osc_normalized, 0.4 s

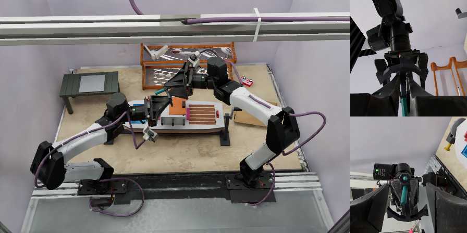R 224 23 355, 23 97 -10, 26 -16 -95, 61. L 168 24 339, 6 -100 7, 27 -6 -96, 8. Camera -638 29 1172, 66 -2 -75, -4 -100 0

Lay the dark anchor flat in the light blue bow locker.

[0.005, 0.004, -0.004, 0.000, 0.004, -0.004, 0.80, 0.000, 0.000, 0.000, 0.000, 0.000, 0.000, 1.00]
